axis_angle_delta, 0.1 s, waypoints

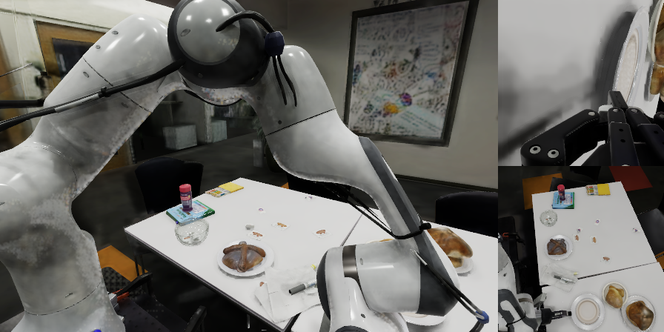R 436 -470 35, 83 -8 -55, 55 -6 83, 1. Camera -99 -463 534, 78 55 -29, 57 -82 -3

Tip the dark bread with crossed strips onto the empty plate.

position: -0.3 0.5 -1.2; rotation: -0.07 0.98 0.18 3.3; gripper: 0.0
